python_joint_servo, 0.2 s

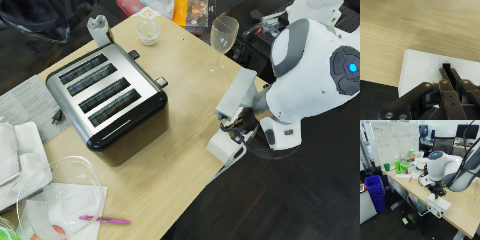R joints 24 33 -8 -122 -26 151 -68, 548 115 81, 8 -29 -95, -96 -29 1, 9. Camera 831 204 632, -30 -34 -89, -75 66 1
arm.servo_j([0.420, 0.573, -0.136, -2.129, -0.447, 2.630, -1.185])
arm.gripper.move(0.009)

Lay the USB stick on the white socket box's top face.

arm.servo_j([0.430, 0.592, -0.146, -2.109, -0.454, 2.641, -1.172])
arm.gripper.move(0.000)
